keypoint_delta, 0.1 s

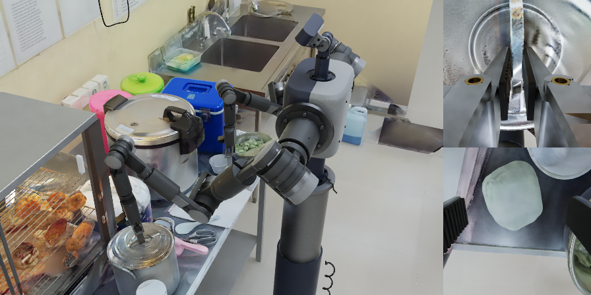R 42 1301 1817, 4 99 15, 17 -16 97, 74. L -270 1209 1233, 13 99 5, -42 1 91, 9. Camera 1426, 0 56 83, 100 0 0

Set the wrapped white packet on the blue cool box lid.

R507518497497499500497500500 L499500501504500491497500507
